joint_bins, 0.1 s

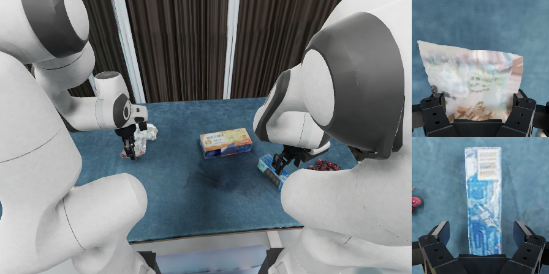R joints -32 -22 37 -172 24 151 91, 298 -271 98, -2 -3 -100, -44 90 -2, 72. L joints 29 8 -22 -151 5 157 35, 425 292 59, -1 -2 -100, -98 -21 2, 62. Camera -205 21 749, 71 -1 -70, -2 -100 0

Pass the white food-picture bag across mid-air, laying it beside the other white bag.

126 131 130 128 125 131 130 215 128 130 129 128 128 130 128 188
